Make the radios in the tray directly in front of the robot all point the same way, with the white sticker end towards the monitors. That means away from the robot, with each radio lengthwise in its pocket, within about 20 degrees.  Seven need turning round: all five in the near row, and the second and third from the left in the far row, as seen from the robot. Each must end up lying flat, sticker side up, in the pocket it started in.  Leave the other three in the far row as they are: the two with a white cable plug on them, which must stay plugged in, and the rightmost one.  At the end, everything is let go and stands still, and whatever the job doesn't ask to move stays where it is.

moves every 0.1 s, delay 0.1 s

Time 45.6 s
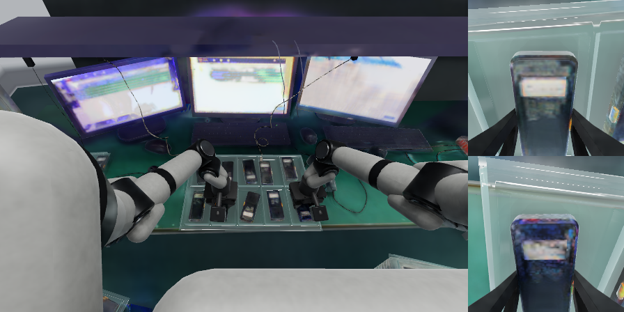C546 R556674357501600501401501487045e577571298 L489672356498600501400498506046e455579296

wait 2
R500492501 L501491501
R500484501 L503484502
R502483502500503500490 L503482502500496500490
R504484503500507499490 L500486501500493501490
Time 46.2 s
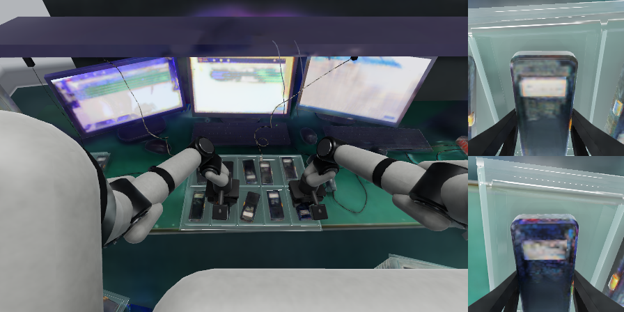C546 R555671357500600501401500488045e579571297 L491669356500600501400500504046e454579296

R504489503500514499490 L500490503500487501490
R502490506500518500490 L502492504500482500490
R502494505500532500490 L502496500499469500490
R502498502500544500490 L499499498499457500490
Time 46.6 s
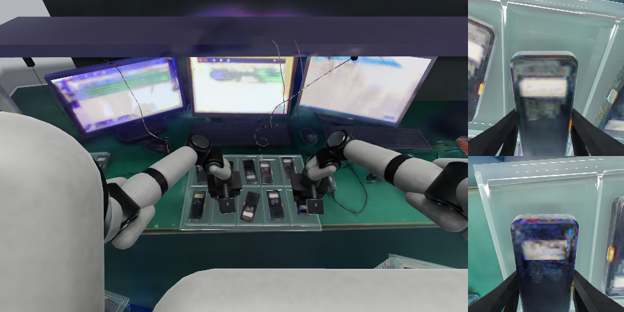C546 R556666360501600501401500513045e584570295 L492664359499600502402500480046e450581293

R505502495499548500490 L496502494499453500490
R506505491498548499490 L497505491498453500490
R504504492498548500490 L500504492498454499490
R501502495499548500490 L502501494498454499490
